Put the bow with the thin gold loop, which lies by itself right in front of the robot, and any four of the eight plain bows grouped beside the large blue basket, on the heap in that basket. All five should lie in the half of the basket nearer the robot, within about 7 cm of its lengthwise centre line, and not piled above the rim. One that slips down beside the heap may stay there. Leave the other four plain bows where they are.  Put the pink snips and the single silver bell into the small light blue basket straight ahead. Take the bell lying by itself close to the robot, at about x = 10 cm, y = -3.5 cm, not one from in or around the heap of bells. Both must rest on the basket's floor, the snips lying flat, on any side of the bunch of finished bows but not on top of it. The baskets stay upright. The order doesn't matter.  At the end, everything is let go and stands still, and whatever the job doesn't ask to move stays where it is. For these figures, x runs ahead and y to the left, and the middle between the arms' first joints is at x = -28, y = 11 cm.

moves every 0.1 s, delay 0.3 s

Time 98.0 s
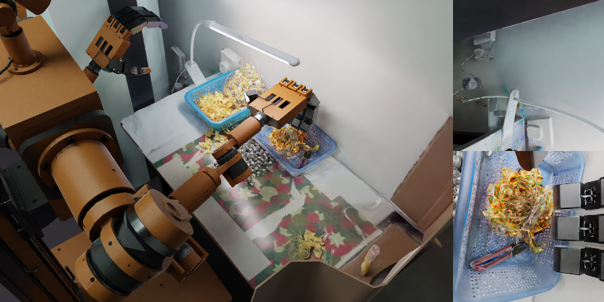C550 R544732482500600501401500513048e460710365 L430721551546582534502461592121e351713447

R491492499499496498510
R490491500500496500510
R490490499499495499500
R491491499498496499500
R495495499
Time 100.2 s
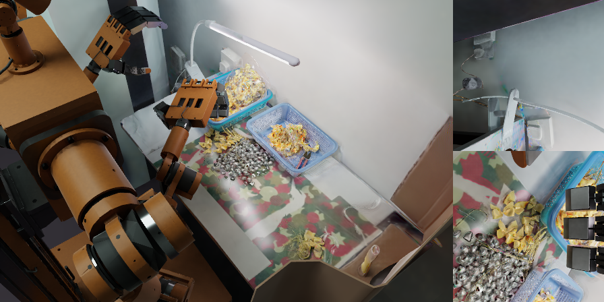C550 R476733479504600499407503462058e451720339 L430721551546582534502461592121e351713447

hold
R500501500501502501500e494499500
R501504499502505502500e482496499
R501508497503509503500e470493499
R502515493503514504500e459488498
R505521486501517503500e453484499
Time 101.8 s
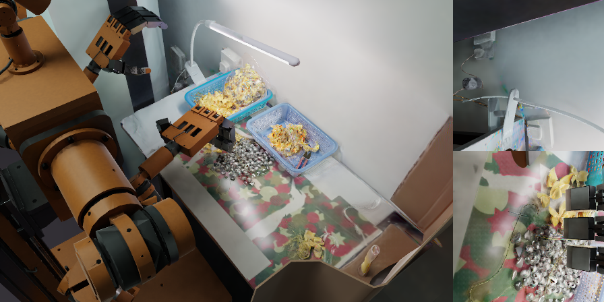C550 R478748467496600499400496502058e423709338 L430721551546582534502461592121e351713447

hold
R501506502500500500489
R502511504500500500489
R503514504
R503513504
R502511502
R501509500
R500508500e511506498
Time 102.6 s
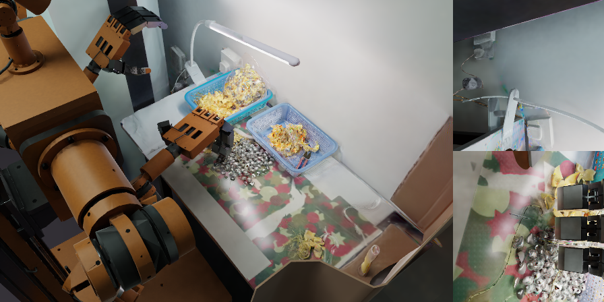C550 R479753469495600499400495502047e425710339 L430721551546582534502461592121e351713447

R500507500e511507498
R495504497
R490501494
R487500492
R487501492
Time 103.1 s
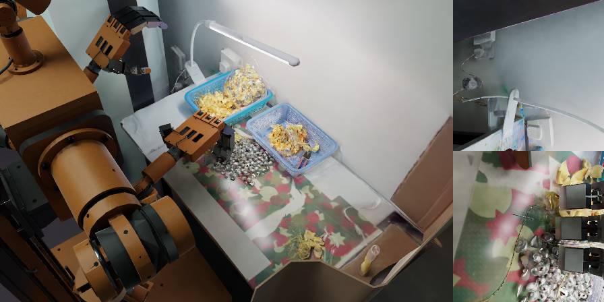C550 R479755469496600500400496503047e428712339 L430721551546582534502461592121e351713447

R488501492
R488500493
R490500491500494500500e510508482
R491501489500489500500e522515472
R495503491499491500500
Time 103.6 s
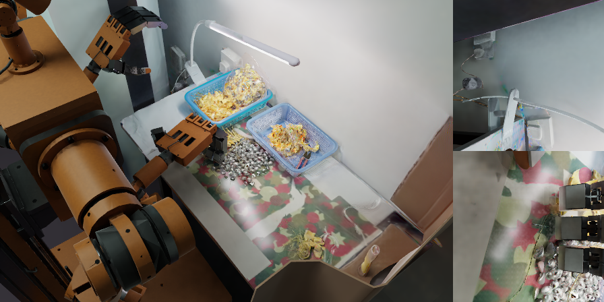C550 R471756465495600500400495500047e427713333 L430721551546582534502461592121e351713447

R495501491499491500500
R492500490500488500500
R496502491500491500500
R496501491500491500500
R493500490500488500500
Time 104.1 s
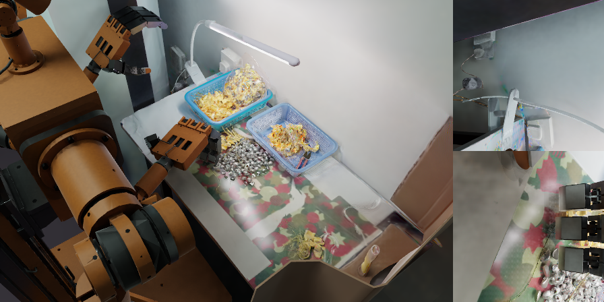C550 R467756460495600499402495483047e434717324 L430721551546582534502461592121e351713447

R496502492499491499500
R497501492499491499500
R493500490500488500500
R497501492500492499500
R501496497
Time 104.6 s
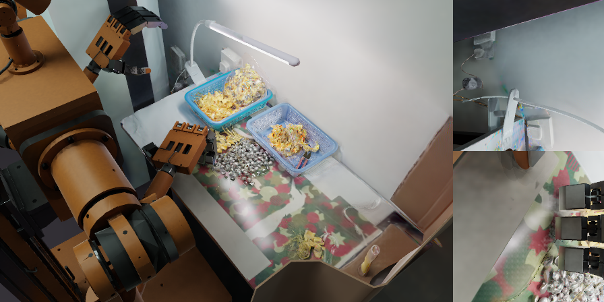C550 R464756456495600498406495467047e446721316 L430721551546582534502461592121e351713447

R502489501
R501492501
R502494505500500499506
R503493509499500497506
R503491511499500497500
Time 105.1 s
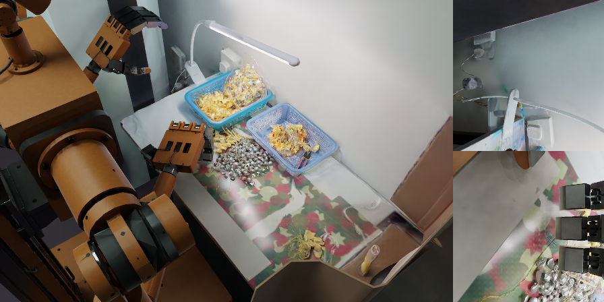C550 R464753455497600498409496460047e453722313 L430721551546582534502461592121e351713447

R503492511499500497500
R503493509
R503493509500500497506
R504492511500500496506
R503491512499500496500
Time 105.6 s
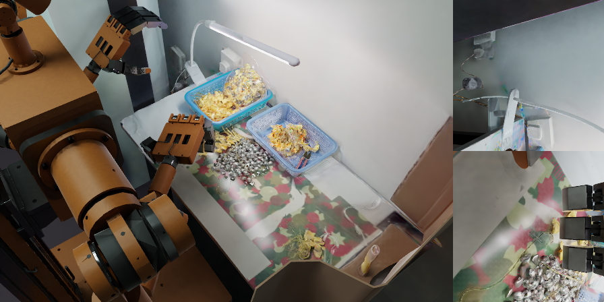C550 R465749460501600496408499460053e451722318 L430721551546582534502461592121e351713447

R503491511499500497500
R503492509500500498500
R502497505
hold
hold
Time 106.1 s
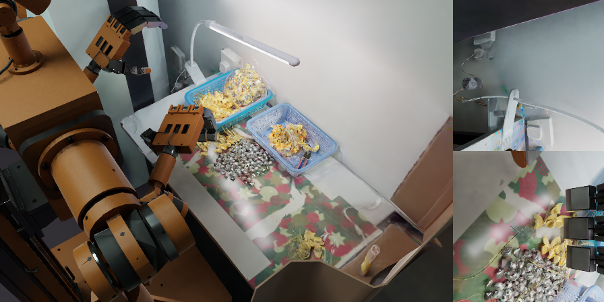C550 R467745465507600495409504460058e449721323 L430721551546582534502461592121e351713447

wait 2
R504503502500504501500
R508507504501509503500
R509509504501510504500
R509509504501510503493
R510508504502511503493
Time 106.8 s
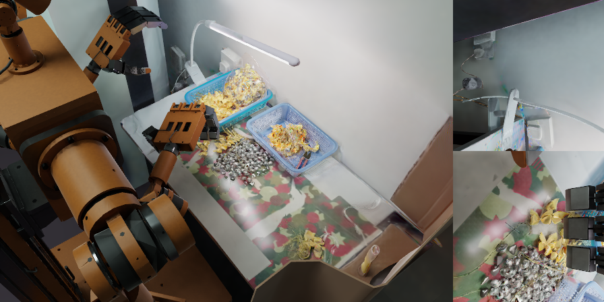C550 R469746466505600495406504465058e446721326 L430721551546582534502461592121e351713447

R509508504502511504500
R510508504501510504500
R509509505501510503500
R510509505501511503500
R505508503501506502500
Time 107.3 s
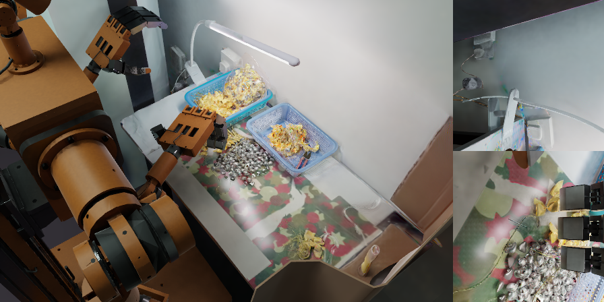C550 R475751468499600497401498484051e437717331 L430721551546582534502461592121e351713447

R501508501
R500508499
R500506499
R496504496
R491502493e500502492
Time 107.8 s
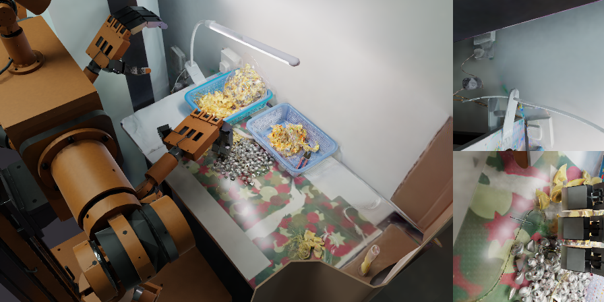C550 R477755469495600499400495494051e433715335 L430721551546582534502461592121e351713447

R488501491e499501491
R488501491
R488501491
R489501492
R488501492500502500500
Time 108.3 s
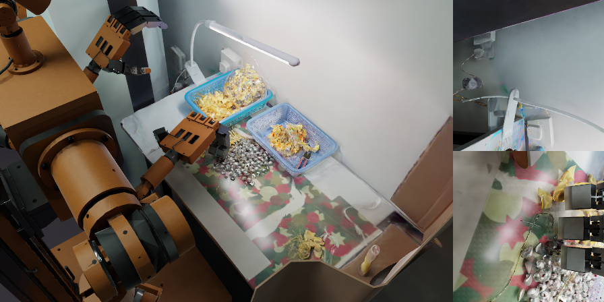C550 R474755466496600500400496493051e433716333 L430721551546582534502461592121e351713447

R488501492500505500500
R488501491499506500500
R491500494500504500500
R491501494500504501500e495497499
R489501492500505500500
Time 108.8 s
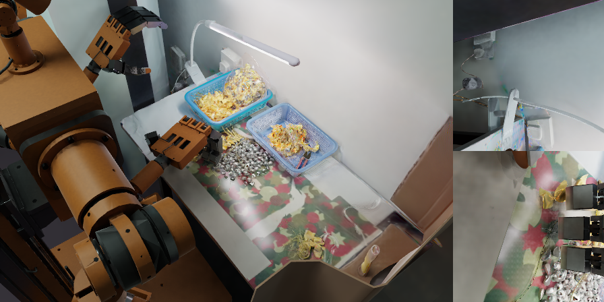C550 R468756462497600499400497499051e427713331 L430721551546582534502461592121e351713447

R488500492500506500500
R491500494500504500500
R497495498
R501489501
R501492501
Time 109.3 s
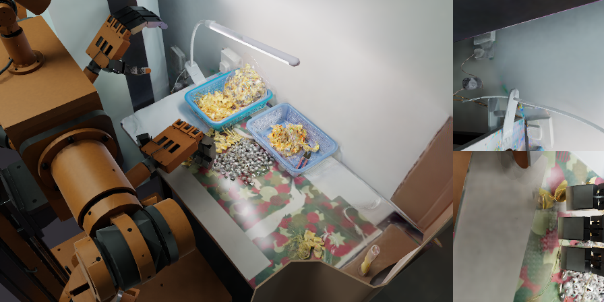C550 R462755459497600500400497507051e422711330 L430721551546582534502461592121e351713447

R503495502499494499500
R506494504498488497500e525516487
R508494505498485496500e532519486
R508494506498485497500
R509494505498485496505
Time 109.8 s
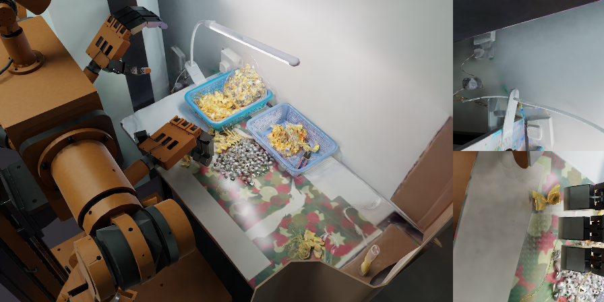C550 R463752460498600498400498499051e425712328 L430721551546582534502461592121e351713447

R509494505498485496505
R509494505498486496500
R509494505498486496500
R506497503499491497500
R502500500
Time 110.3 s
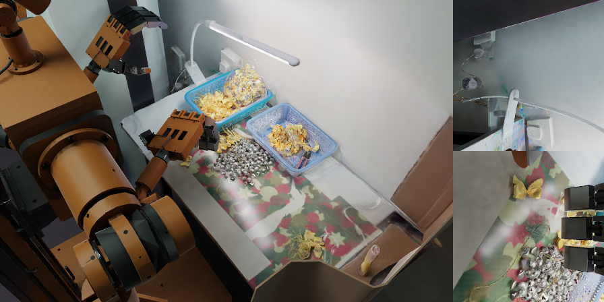C550 R468749463506600495404504472055e440719324 L430721551546582534502461592121e351713447

hold
hold
hold
R500505496
R499509493
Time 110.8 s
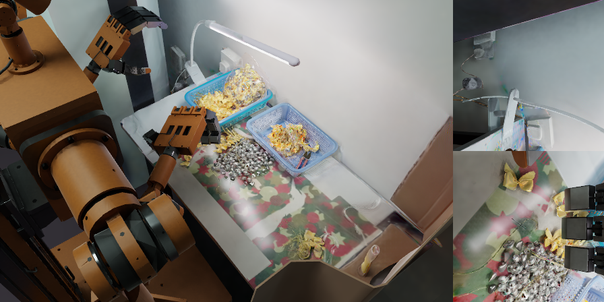C550 R470747464509599495407507464056e449722322 L430721551546582534502461592121e351713447

R499512491500501501500
R499512491
R499512491
R499512491
R500508494
R500508498
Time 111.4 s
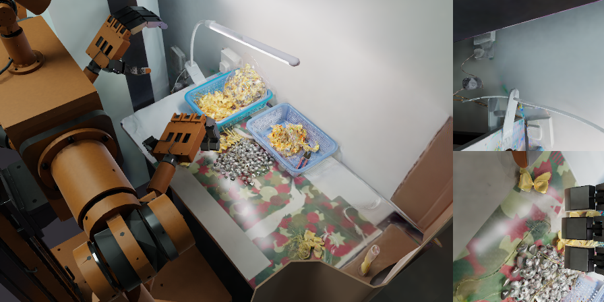C550 R468753460508600495407505465056e451722319 L430721551546582534502461592121e351713447

R500510500
R501509500
R501506500
R500504499499500500495
R500502499499500500495
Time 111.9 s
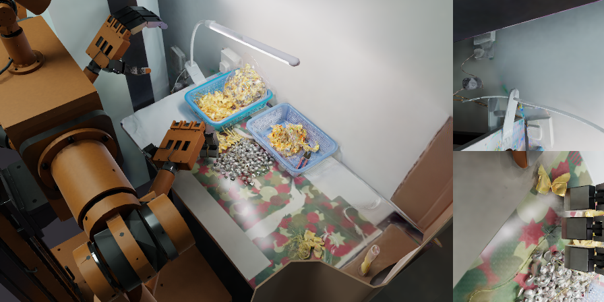C550 R468757458507600495406505465055e453722318 L430721551546582534502461592121e351713447

R500501500500500500492
R501500500500500499492
R500500500500500499496
R500501500500500500495
R500500500500500500505
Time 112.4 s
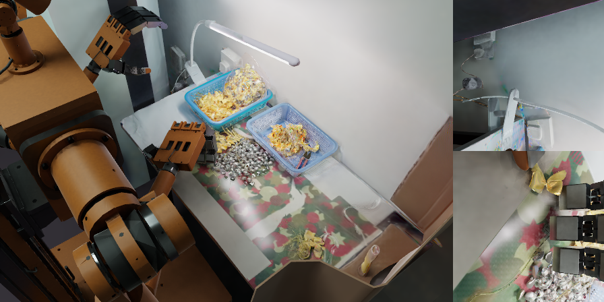C550 R468758458507600495406505465043e454722318 L430721551546582534502461592121e351713447

hold
hold
hold
hold
hold
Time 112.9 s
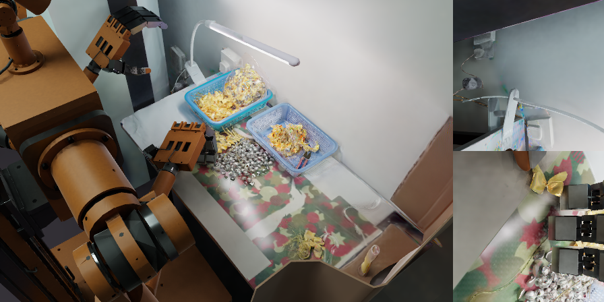C550 R468758458507600495406505465038e453722318 L430721551546582534502461592121e351713447

hold
R500494500
R500488500
R500489500
R500489500
R500487500
R500486500
R500486500
R499486500
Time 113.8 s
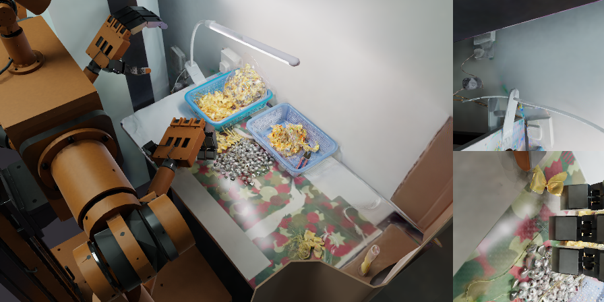C550 R468752458508599494407506465038e450722317 L430721551546582534502461592121e351713447

R499485500
R500486500
R500489500
R499489500
R499487500
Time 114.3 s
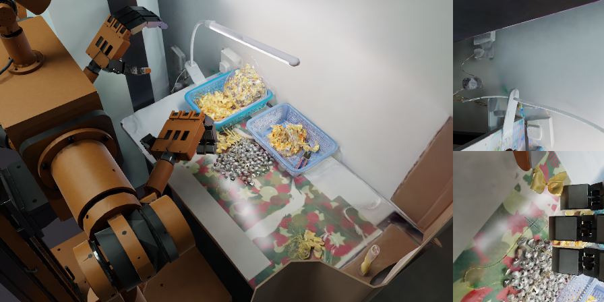C550 R468745458508600494407505465038e445721318 L430721551546582534502461592121e351713447

R500486500
R500486500
R499485500
R500485500
R500486500
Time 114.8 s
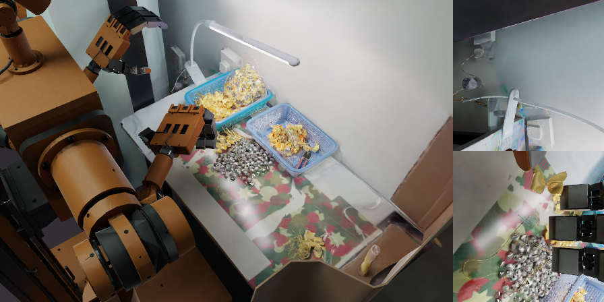C550 R468738458508600494407505465038e440719319 L430721551546582534502461592121e351713447

R500490500
R499495501
hold
hold
hold
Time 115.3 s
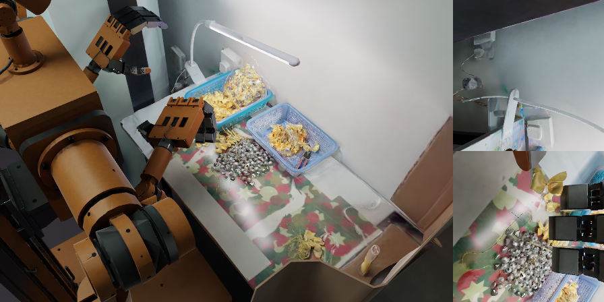C550 R468733458508600495407505465038e435717321 L430721551546582534502461592121e351713447

hold
R502501504e503501504
R506505515e510504514
R512509531500499498500e520507528
R518509545500498496500e530507541
R522507555500498495500e535504550
R524503561500498495500e539498557
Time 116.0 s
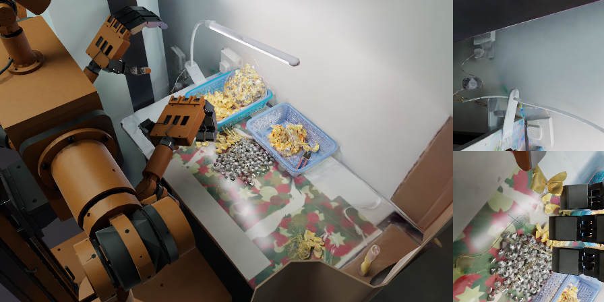C550 R470736465508600494407505464038e440718328 L430721551546582534502461592121e351713447

R525497564500498494500e540491559
R525492563500497493500e540485559
R524488559500497493500e537479555
R524486551499498492500e530476548
R521485542499498493500e522476540
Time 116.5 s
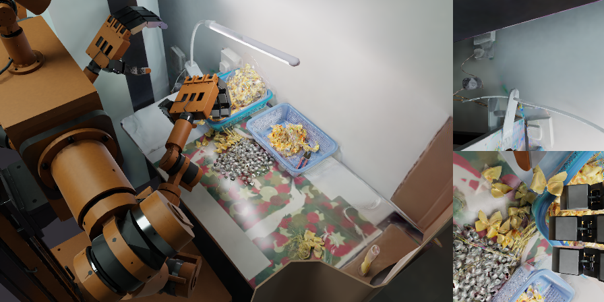C550 R483738495516598493409512460038e458716353 L430721551546582534502461592121e351713447

R515487531500498495500e516480529
R511491517500499495500e508488516
R505496506500500497500e501495506
hold
hold
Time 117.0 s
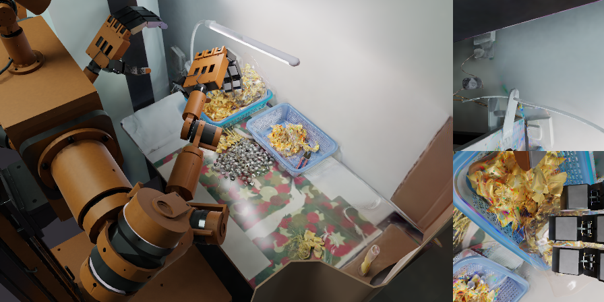C550 R493731514526596494412522457038e472707372 L430721551546582534502461592121e351713447

hold
hold
R500506501
R501512502
R502514503
R501513503
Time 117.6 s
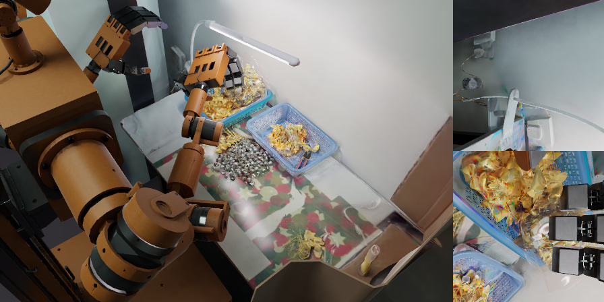C550 R493732515527596494412522458038e472706373 L430721551546582534502461592121e351713447

R501513503
R501509502
R500502501499500500522
R499500500499500500522
R499500500500500500506
